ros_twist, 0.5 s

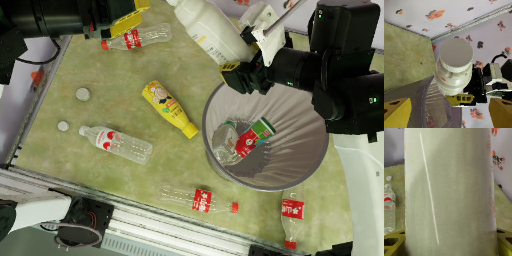R 394 -16 361, 32 79 -53, 93 -35 4, 58. L 381 153 438, 52 -81 -27, -22 -43 88, 68. Camera 135 0 773, 24 6 -97, 26 -97 1

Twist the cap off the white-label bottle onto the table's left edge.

right_twist: {linear: {x: -0.017, y: -0.098, z: -0.008}, angular: {x: -0.17, y: -0.33, z: 0.22}}
right_gripper: {position: 0.039}
left_twist: {linear: {x: -0.057, y: -0.072, z: -0.020}, angular: {x: 0.07, y: -0.07, z: -0.35}}
left_gripper: {position: 0.068}
